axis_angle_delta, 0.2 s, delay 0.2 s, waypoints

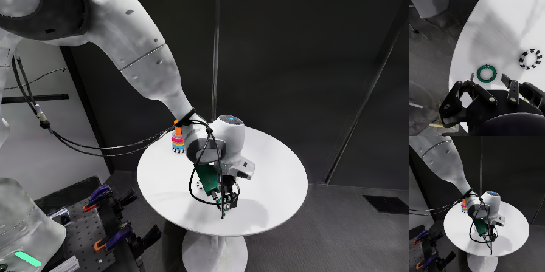R 525 -246 30, 0 0 -100, 42 91 0, 78. Camera 198 -488 544, 59 64 -49, 73 -68 0

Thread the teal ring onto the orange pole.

position: 0.3 0.0 -1.8; rotation: 0.36 0.73 -0.58 1.0; gripper: 7.9
